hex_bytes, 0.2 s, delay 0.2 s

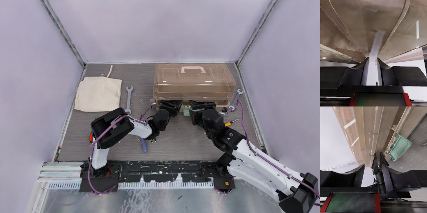R 148 667 377, -12 39 91, 12 92 -37, 60. L 98 726 446, 41 10 91, -5 -99 13, 27. Camera 864, -1 87 49, 100 1 0

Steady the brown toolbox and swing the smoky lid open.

7F881680780A7F980055180080080080A801803AAD
